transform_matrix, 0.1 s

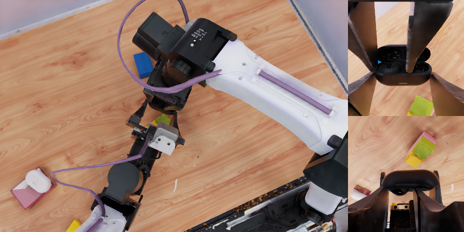R 356 -56 154, 22 14 -97, -69 -67 -25, 36. L 341 -50 129, 71 -71 1, -68 -68 -28, 68. Camera 157 -6 755, 24 -10 -96, -39 -92 0
right matrix: 0.686 -0.693 0.223 0.356 -0.725 -0.675 0.136 -0.056 0.056 -0.255 -0.965 0.154; gripper: 0.036
left matrix: -0.206 -0.678 0.705 0.341 -0.187 -0.680 -0.709 -0.050 0.961 -0.278 0.013 0.129; gripper: 0.068

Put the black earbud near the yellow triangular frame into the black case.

right matrix: 0.686 -0.692 0.223 0.356 -0.725 -0.675 0.136 -0.056 0.056 -0.255 -0.965 0.154; gripper: 0.041
left matrix: -0.205 -0.678 0.706 0.341 -0.187 -0.681 -0.709 -0.051 0.961 -0.277 0.013 0.129; gripper: 0.055
